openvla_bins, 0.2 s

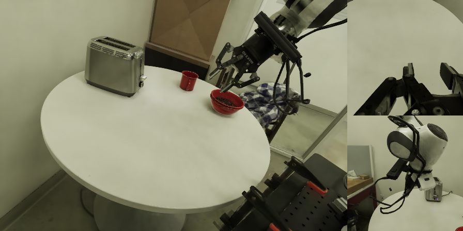R 124 -91 537, -74 63 21, -64 -76 2, 43. Camera 433, 23 -80 -55

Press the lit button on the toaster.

119 129 148 109 138 144 113
